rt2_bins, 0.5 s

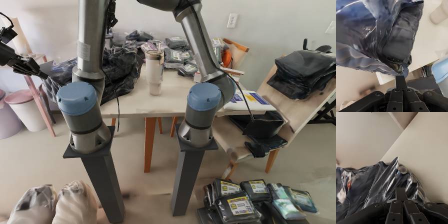R 648 233 308, 1 23 -97, 64 -75 -17, 0. L 193 419 204, 35 -56 -75, -37 -82 44, 0. Camera -474 -13 497, 80 -13 -59, -12 -99 6

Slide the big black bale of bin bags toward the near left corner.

0 132 149 120 121 126 134 254 126 130 119 125 127 126 255
